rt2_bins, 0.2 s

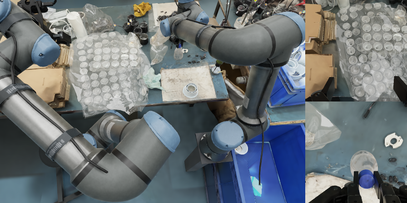R 614 -208 131, 0 0 -100, 33 -94 0, 24. L 373 363 430, 49 0 -87, 0 -100 0, 88. Camera -194 24 961, 46 -3 -89, -9 -100 -1

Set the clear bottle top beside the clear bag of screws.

0 128 127 120 128 128 128 197 128 128 128 128 128 128 0
